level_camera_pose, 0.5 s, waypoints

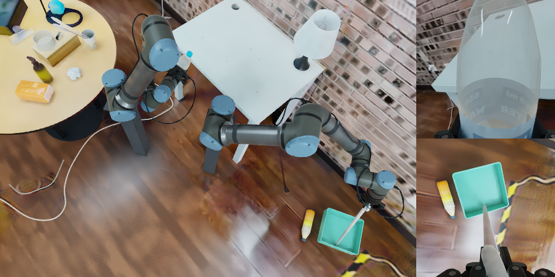R 911 1453 268, 24 95 -21, 77 -31 -55, 15. L -69 1329 998, 27 44 86, 83 34 -43, 67. Camera 2200, 6 92 40, 100 -6 0
R728863317524595479577469445015 L483832500527544586583534457067

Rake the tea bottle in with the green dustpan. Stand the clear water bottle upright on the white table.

R728863317524595479577469445000 L485829504529541587587526459026
